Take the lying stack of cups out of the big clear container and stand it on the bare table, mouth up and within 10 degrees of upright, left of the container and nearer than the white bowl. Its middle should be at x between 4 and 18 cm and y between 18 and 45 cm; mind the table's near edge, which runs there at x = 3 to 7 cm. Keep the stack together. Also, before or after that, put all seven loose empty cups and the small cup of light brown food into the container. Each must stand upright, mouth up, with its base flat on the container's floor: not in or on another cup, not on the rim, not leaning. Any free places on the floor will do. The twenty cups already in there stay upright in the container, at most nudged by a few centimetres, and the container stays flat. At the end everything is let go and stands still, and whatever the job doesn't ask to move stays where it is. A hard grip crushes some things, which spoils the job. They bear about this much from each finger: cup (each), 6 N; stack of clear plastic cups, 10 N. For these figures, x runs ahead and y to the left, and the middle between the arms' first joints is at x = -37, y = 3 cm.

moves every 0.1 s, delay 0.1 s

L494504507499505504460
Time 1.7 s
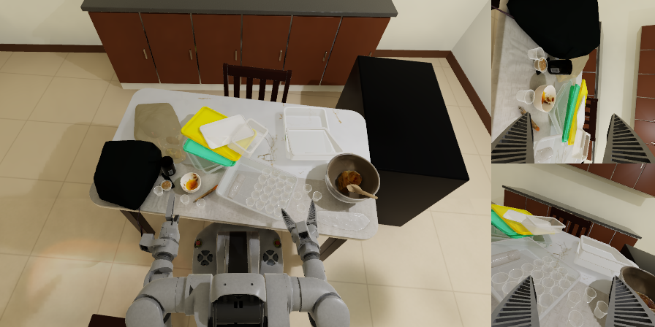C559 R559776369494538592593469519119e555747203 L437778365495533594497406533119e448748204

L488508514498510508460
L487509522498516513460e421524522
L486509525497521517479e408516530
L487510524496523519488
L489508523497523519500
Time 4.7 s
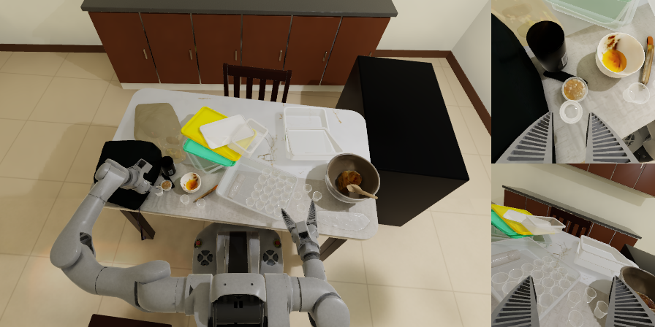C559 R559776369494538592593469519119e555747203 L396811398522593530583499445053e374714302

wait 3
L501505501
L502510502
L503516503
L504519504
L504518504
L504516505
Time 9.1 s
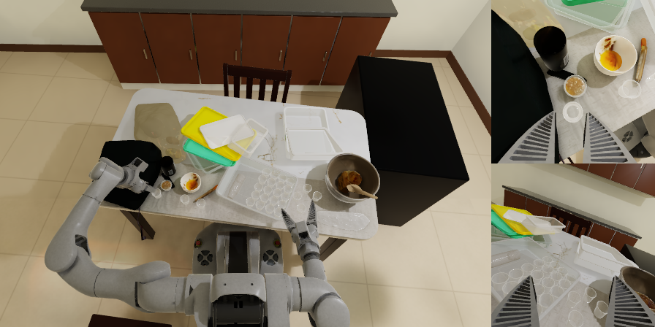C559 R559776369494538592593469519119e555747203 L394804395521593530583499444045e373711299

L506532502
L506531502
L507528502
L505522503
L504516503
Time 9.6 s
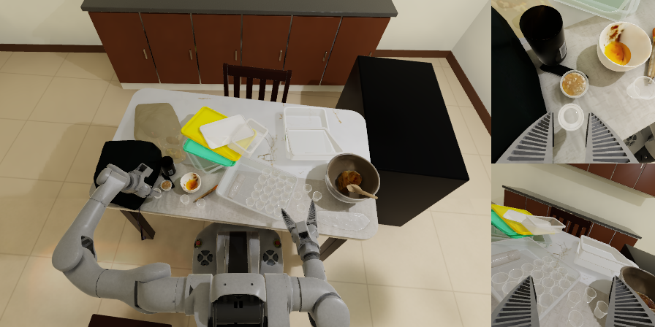C559 R559776369494538592593469519119e555747203 L395818397522593530583499445052e374718301

L502510503e502512502
L502508502e502510501
L503507498
L501504498
L500502499500500500487
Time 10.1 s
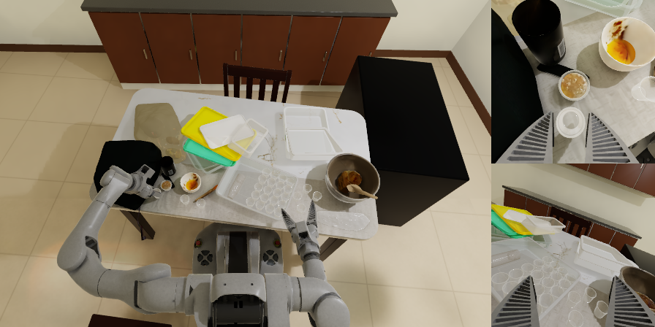C559 R559776369494538592593469519119e555747203 L396821398522593531583499444052e374721302

L500502499500500500487
L500501500500500500494
hold
hold
hold
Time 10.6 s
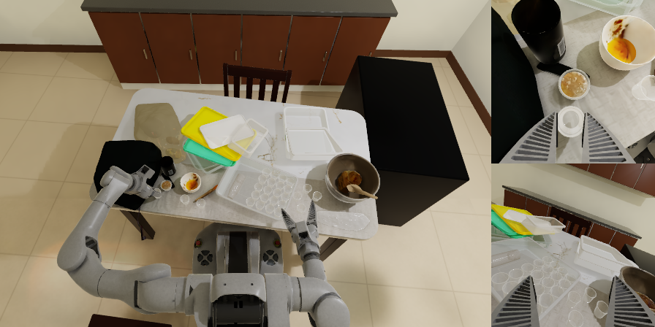C559 R559776369494538592593469519119e555747203 L396822398522593531583499445040e374721302

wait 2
L499492497
L497483495
L492469490
L490460485
L489464486
L491472488
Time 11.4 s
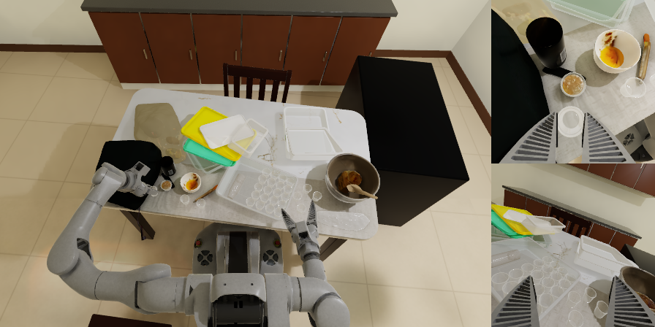C559 R559776369494538592593469519119e555747203 L394809394522592531583499444040e373714298

L495486493
L497495496e500501498
L499499498
L500503496
L500503497
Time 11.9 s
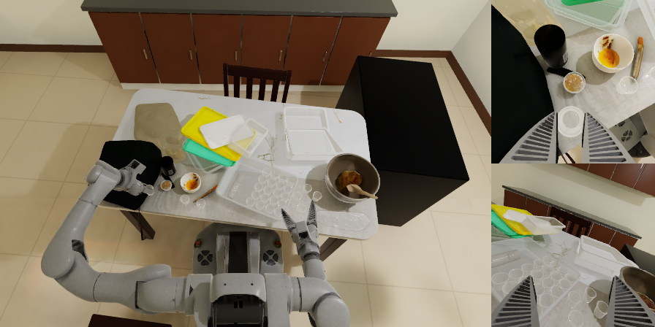C559 R559776369494538592593469519119e555747203 L392803393522592531583499444040e372710295

L499502498
hold
hold
hold
hold
hold
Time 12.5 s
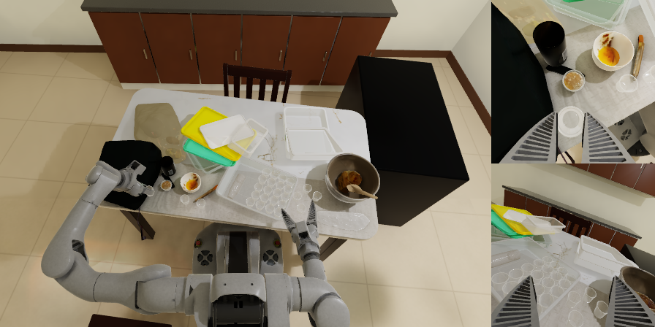C559 R559776369494538592593469519119e555747203 L392803392522593531583499444040e372711296

hold
L509496502
L517492503500502500500
L534489507500505500500
L546486510501507500500
L562485514502510499500
L568488515502512499500
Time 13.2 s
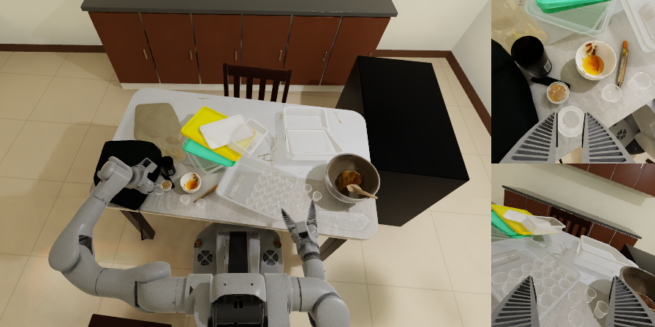C559 R559776369494538592593469519119e555747203 L403801393523593528580499440040e373714300

L572490516502514499500
L569485521503514500500e516487541
L569485522503515500500e521490543
L569483523503516499500
L572489519502517499500
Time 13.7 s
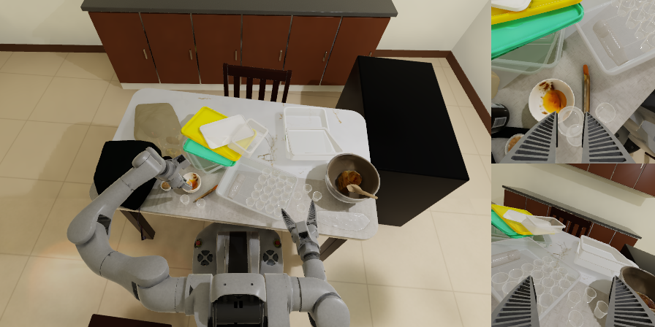C559 R559776369494538592593469519119e555747203 L439801399529593521562498421040e382713321

L573491517502517499500
L573492516502517499500
L573493515502517499500
L573493515502517499500e546483535
L573493514501516499500e551481533
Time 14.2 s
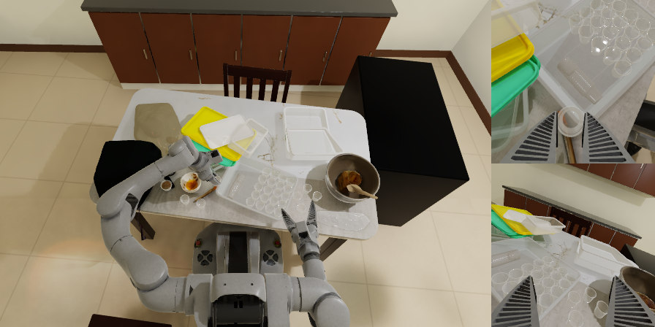C559 R559776369494538592593469519119e555747203 L472800406534593512537498407040e400711340

L572492517502514498500
L572497515502513499500
L560510510501511500500
L549516507501509499500
L529519504500506499500
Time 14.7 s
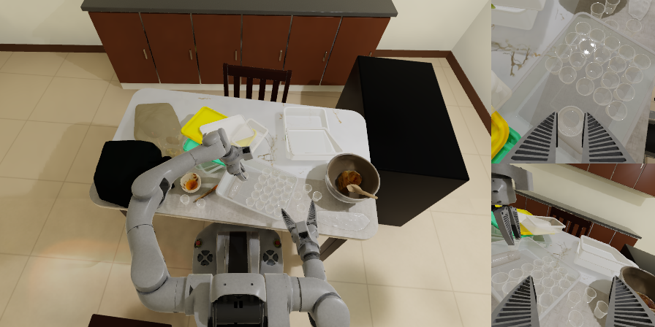C559 R559776369494538592593469519119e555747203 L502802414537593505517499401040e425706353

L515521500500504500500e518504503
L505513500
L503501501
L502497502
L502498501
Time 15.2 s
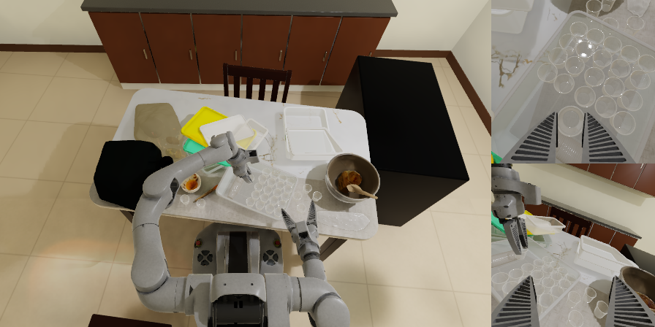C559 R559776369494538592593469519119e555747203 L508809415537593504512499401040e432708354

L502499501
L501499501
hold
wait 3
L500505500
L499510499
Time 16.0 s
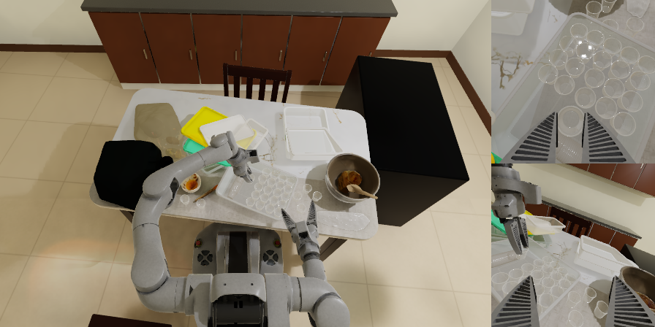C559 R559776369494538592593469519119e555747203 L508808415537593504512499401040e432708354

L499517498
L499521498
L499521498
L500519499
L500516499
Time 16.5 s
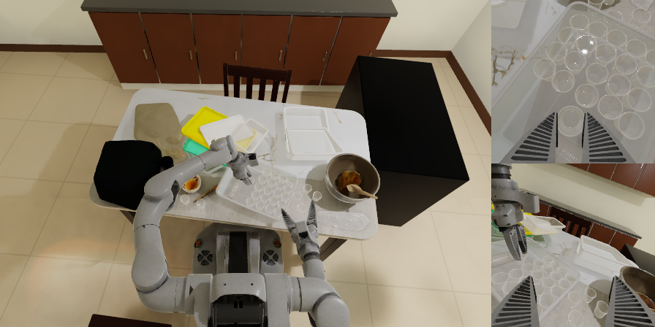C559 R559776369494538592593469519119e555747203 L508816415537593504512499401040e433712354

L500513499
L499509500
L499506500
L500504500
L500504500
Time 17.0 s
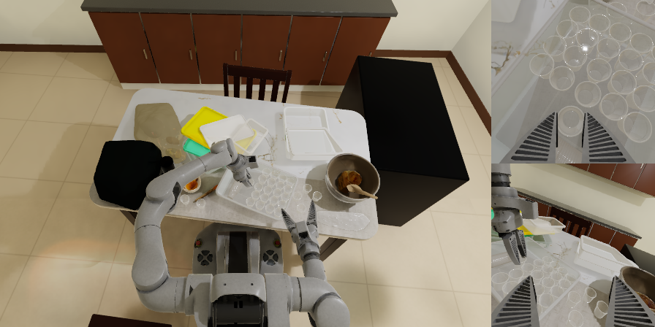C559 R559776369494538592593469519119e555747203 L508820414537593504512499401040e433714354

L500503500500500500508
L499502500500500500508
L499502500500500500505
hold
hold
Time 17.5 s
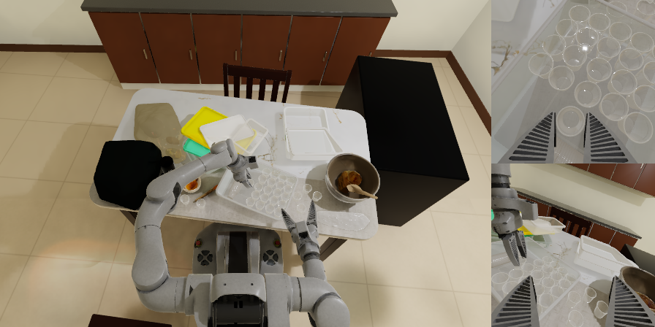C559 R559776369494538592593469519119e555747203 L508821414538593504512499401046e433714354

hold
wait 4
L498490500
L496480500
L481466499500497500500
L468458497499494500500
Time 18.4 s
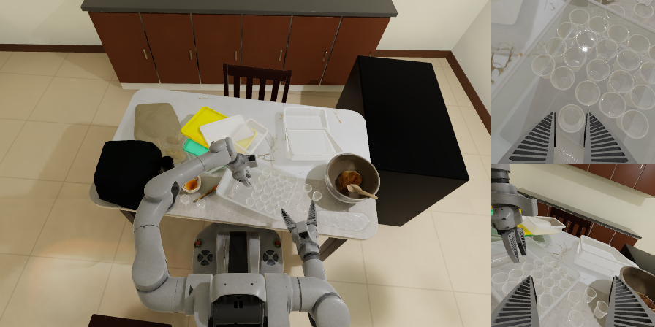C559 R559776369494538592593469519119e555747203 L507818415538593504512500401046e432713354

L446468497499490501521
L433479496500487501521
L424492495500484501511
L422500493499482500500
L422505491498481500500
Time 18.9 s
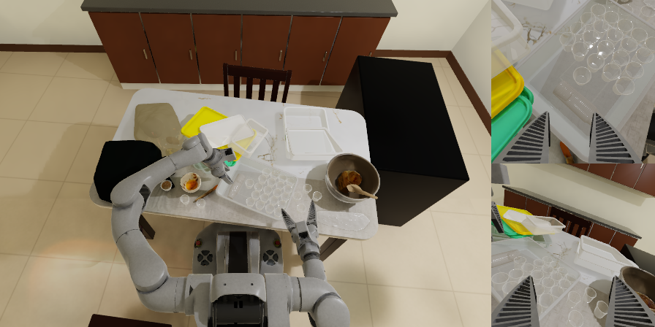C559 R559776369494538592593469519119e555747203 L479803412536592512531500405065e406708345

L422506490498480501500
L422506489498480501500
L422506489498480501500
L422506489498480501500e469493462
L423507488498481501500e474490463
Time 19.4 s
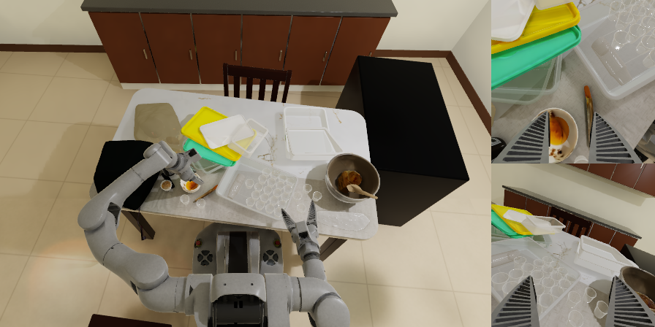C559 R559776369494538592593469519119e555747203 L443803408531592523562499421065e386710327

L422503492500482501500
L426502493500484500500
L436509492499488500500
L445511495499490500500
L465516499499493500500
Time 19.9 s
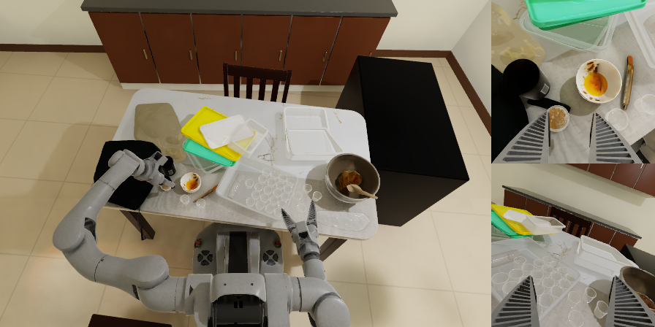C559 R559776369494538592593469519119e555747203 L410805405523593530580500440065e377706312

L482519501499496500500
L495513500
L500505499
L501502499
L501501499
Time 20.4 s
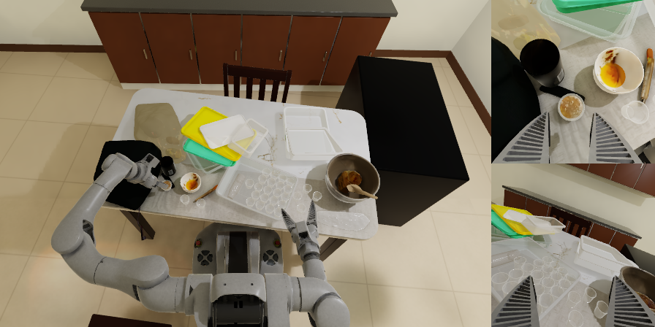C559 R559776369494538592593469519119e555747203 L403810405521593531583499445065e376707311

L501501499
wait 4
L502507503
L504513505
L505520507
L505523508
L505523507
L505521506
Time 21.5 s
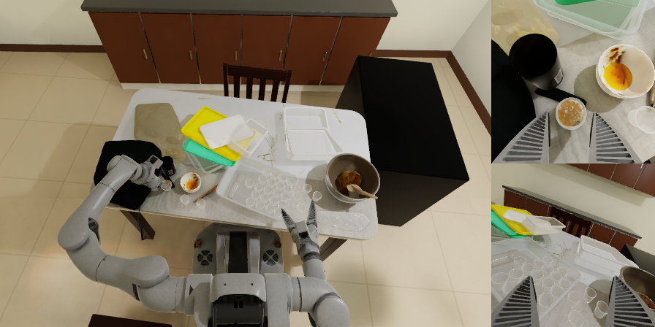C559 R559776369494538592593469519119e555747203 L404818408521593531583499445065e378710314

L503516505
L502512503
L502507502
L501506501
L500503501
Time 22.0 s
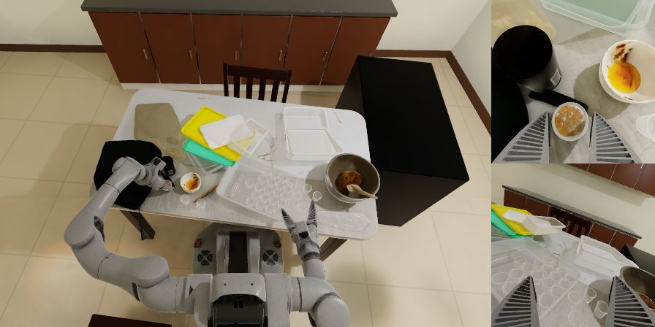C559 R559776369494538592593469519119e555747203 L406824409521593531583499445065e379714317

hold
L499500501500500500487
L499500500500500500487
L500500500500500500494
hold
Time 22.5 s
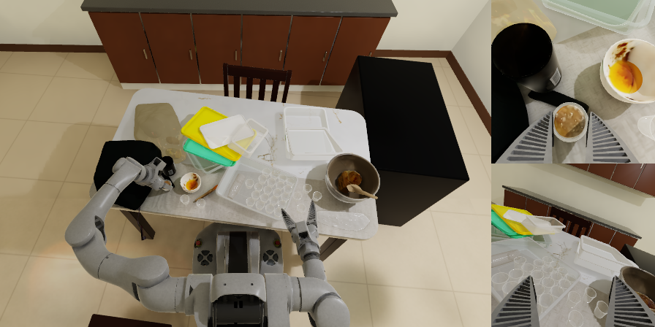C559 R559776369494538592593469519119e555747203 L406825410521593530583499445053e379714317

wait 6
L496492496
L491485491
L488468489
L488455488
L490456493
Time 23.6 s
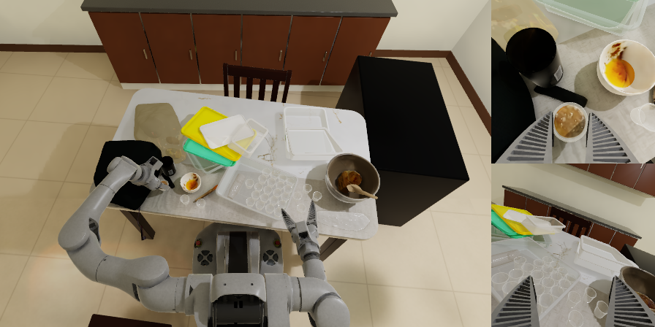C559 R559776369494538592593469519119e555747203 L403817406521593530583499444054e377710314

L492464496
L495480498
L497492500
L498499499
hold
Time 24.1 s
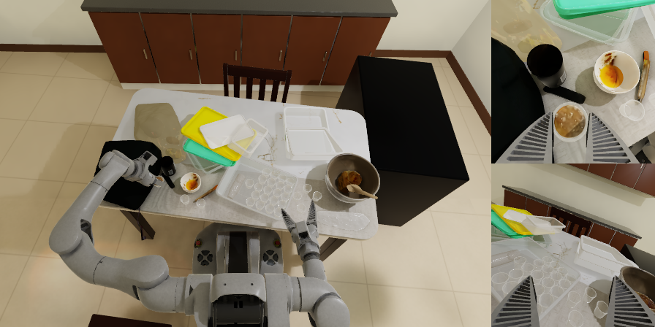C559 R559776369494538592593469519119e555747203 L401805405521593531583499444054e376705310

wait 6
L504492501
L508485502
L528483506
L545485508
L559492509500500499500
L565499509
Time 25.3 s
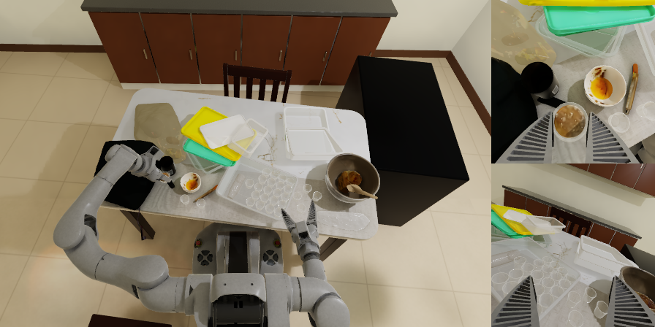C559 R559776369494538592593469519119e555747203 L413799407521593531584500446054e378705315

L567500512500499500500
L566493518
L568494518
L570498515500499500500
L570500513e539495537
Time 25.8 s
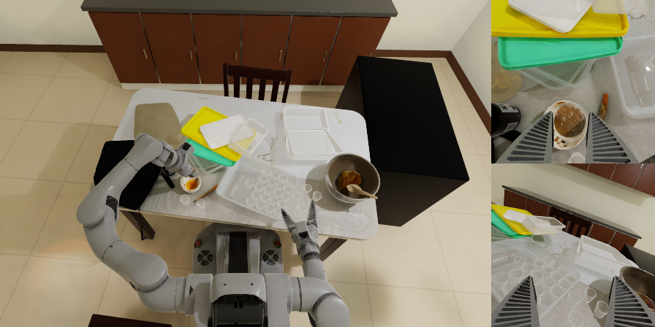C559 R559776369494538592593469519119e555747203 L445798413520593531585499448054e390705332

L571499515501499500500e542489534
L572492520
L572493518502498499500
L573497514
L572499513
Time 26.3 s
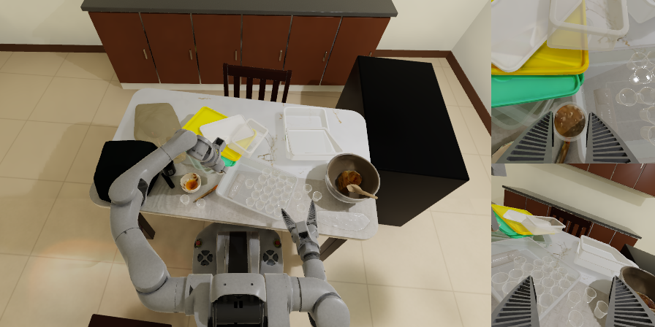C559 R559776369494538592593469519119e555747203 L479799419519593532587500450054e412702347

L572504512500499499500e565488518
L570509511e570489512
L557513512
L543524507
L523528501500499500500
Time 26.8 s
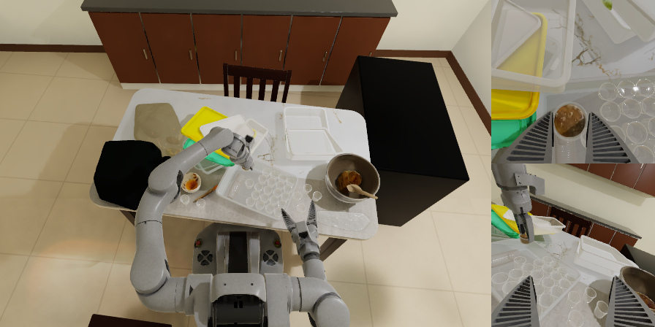C559 R559776369494538592593469519119e555747203 L509804426519593532587499451054e440700355

L512525499
L504515500
L502506499
L501502500
L501502500
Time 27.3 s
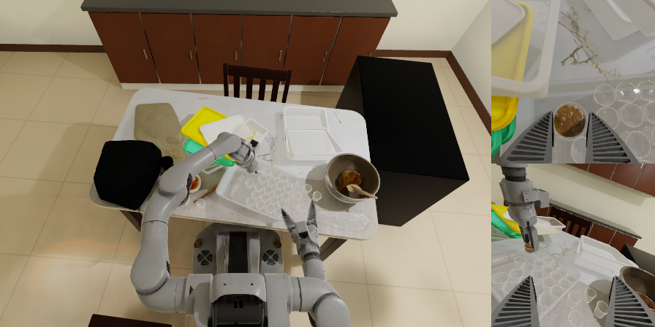C559 R559776369494538592593469519119e555747203 L513811426519593532587499451054e446704355

L501502500
hold
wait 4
L500505500
L500510501
L500515501
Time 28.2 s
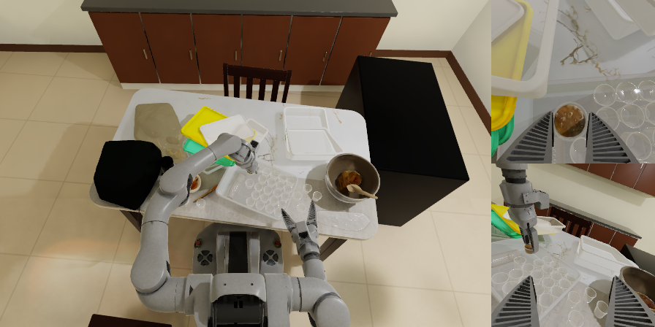C559 R559776369494538592593469519119e555747203 L513812426519593532588499452054e447704355

L500518501
L500519501
L500517501
L500513500
L500510500
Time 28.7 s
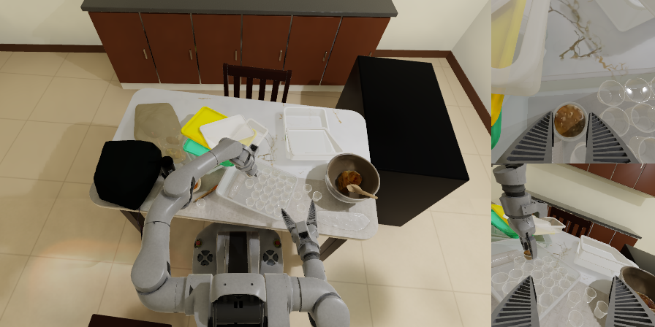C559 R559776369494538592593469519119e555747203 L513821426519593532588499452054e449708354

L500507500
L500505501
L499503501
L499502501
L499501501500500500507
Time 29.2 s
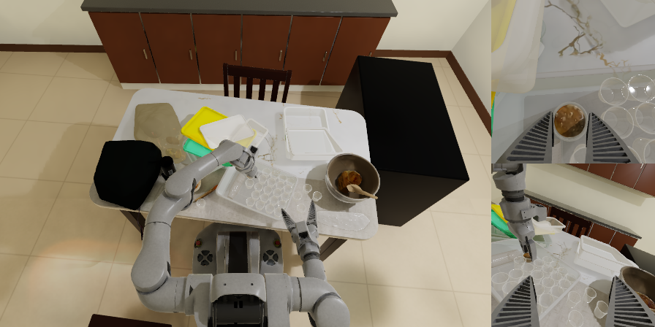C559 R559776369494538592593469519119e555747203 L513823426519593532588499452054e450709354

L499500501500500500507
L499500501500500500505
hold
hold
hold
